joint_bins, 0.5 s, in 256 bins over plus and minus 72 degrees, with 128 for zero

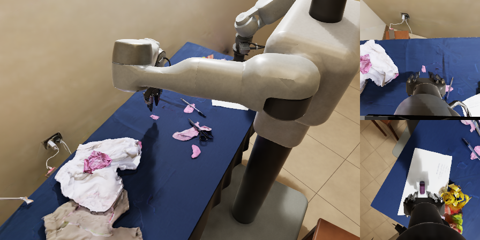R joints 25 9 -96 113 -16 -5 -55, 292 -365 23, 0 -1 -100, 82 57 -1, 37. L joints -28 -73 90 -76 -166 27 -56, 503 42 71, 5 0 -100, 0 -100 0, 41. Camera -29 694 935, 34 -56 -75, -85 -52 0

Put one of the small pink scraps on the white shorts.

136 120 134 136 129 132 114 108 133 131 119 128 132 130 122 115
